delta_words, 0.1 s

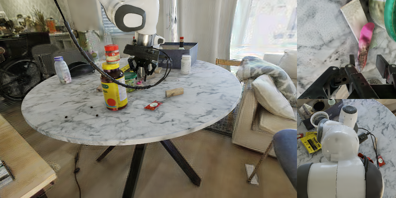R -50 254 737, -16 97 18, -95 -20 23, 41. Camera 280, -2 45 89, 100 6 0

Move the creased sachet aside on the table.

R right 2 down 5 away 4 tipaway 1 cw 1 tipright 1 close 1
